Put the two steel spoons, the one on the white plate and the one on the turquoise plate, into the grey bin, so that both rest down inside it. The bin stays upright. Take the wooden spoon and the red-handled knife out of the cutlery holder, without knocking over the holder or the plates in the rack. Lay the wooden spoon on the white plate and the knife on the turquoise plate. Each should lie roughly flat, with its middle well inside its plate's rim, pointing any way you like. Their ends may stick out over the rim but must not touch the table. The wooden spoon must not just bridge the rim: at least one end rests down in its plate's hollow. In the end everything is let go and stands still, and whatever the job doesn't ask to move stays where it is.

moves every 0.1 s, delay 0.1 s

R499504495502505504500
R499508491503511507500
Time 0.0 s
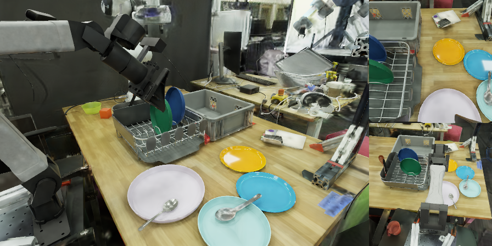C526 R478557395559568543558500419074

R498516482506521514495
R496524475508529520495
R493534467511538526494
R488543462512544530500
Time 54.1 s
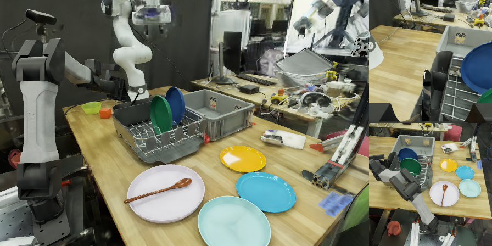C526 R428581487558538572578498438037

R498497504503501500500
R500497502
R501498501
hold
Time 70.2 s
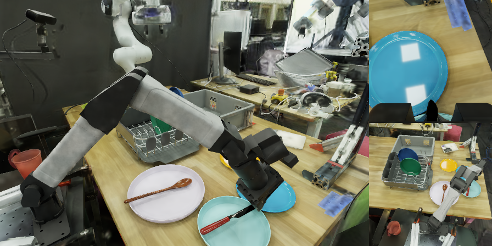C526 R547618354552581525541502409014

R515490500500500494490
R515490499500500494490
R514490499500500494490
R513491500500500495490
R509493500500500496490
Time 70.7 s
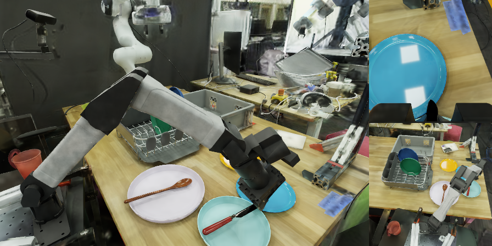C526 R549616354555580525541500409014

R506496500
R501500500
hold
hold
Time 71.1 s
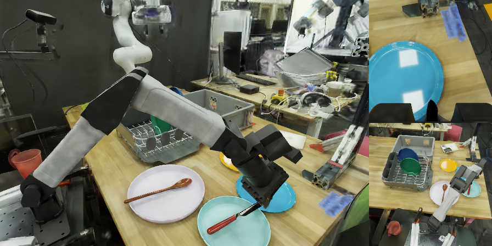C526 R551615354557578525541499409014

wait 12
R499501500500500501522
R499501500500500501522
R499501500500500501521
hold
hold
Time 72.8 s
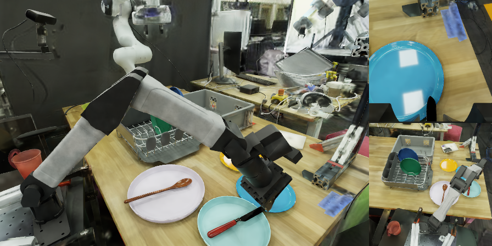C526 R551615354557578525541499409036

hold
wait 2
R500488500500500498500
R501477501500500496500
R500462502500499493500
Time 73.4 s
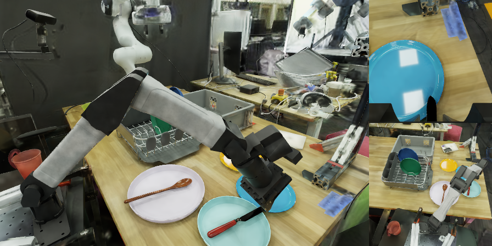C526 R551616354557579525541500409036

R500446502500499490500
R499438503500499488500
R499434504500499487500
R499444504500499489500
R498457504500499491500
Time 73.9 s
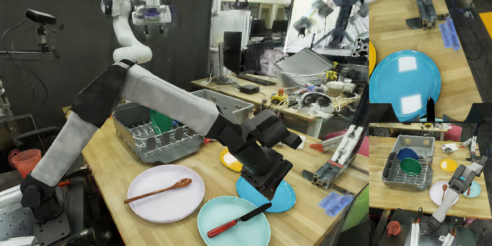C526 R551604354562574525541496409036

R496470504500499494500
R494475504500499495500
R495476504500499495500
R496475504500499495500
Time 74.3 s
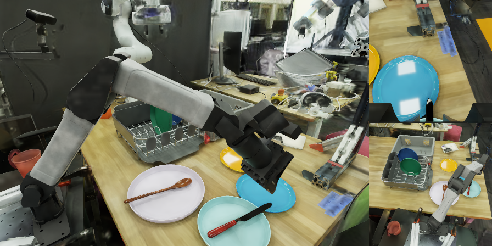C526 R551600354564573525541495409036

R498474504500499494500
R498475504500499494500
R498475504500499494500
R498475504500499494500
R500476503500499494500
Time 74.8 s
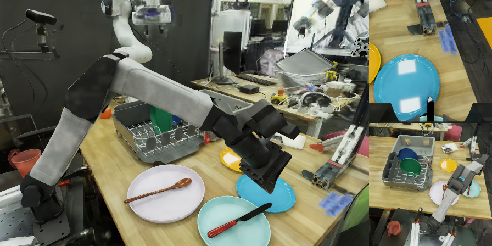C526 R550599354564573525541495409036

R503480502500500495500
R503489502500500497500
R502499501
R500505501
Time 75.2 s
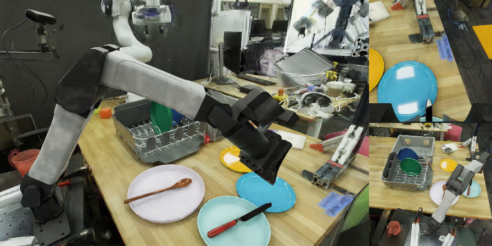C526 R551593354568569525541493409036

R500505501
R500505501
R500505501
R500504501
R500504501
R500504501
R500504501
R500504501
R500504501
R500504501
R500504501
R500504501
R500503501
R500503500
R500503499
R500503499
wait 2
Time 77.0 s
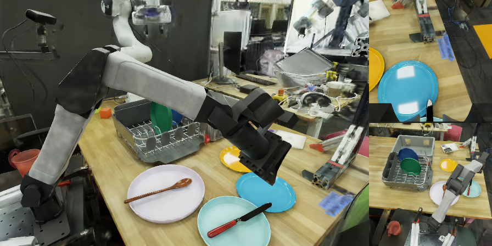C526 R551594354567570525541493409036

hold
hold
hold
hold
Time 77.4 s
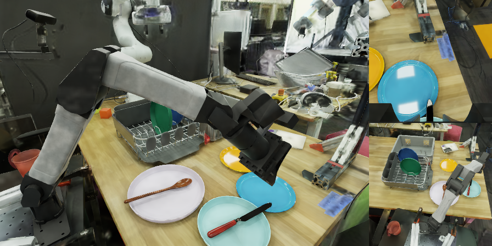C526 R551594354567570525541493409036

hold
hold
hold
hold
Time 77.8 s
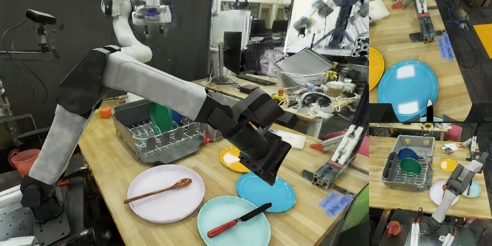C526 R551594354567570525541493409036

hold
hold
hold
hold
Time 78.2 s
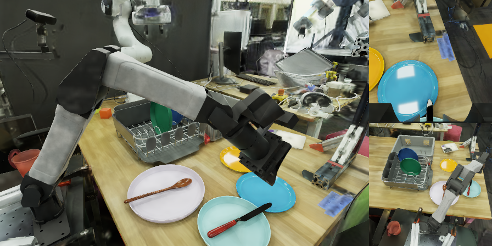C526 R551594354567570525541493409036

done
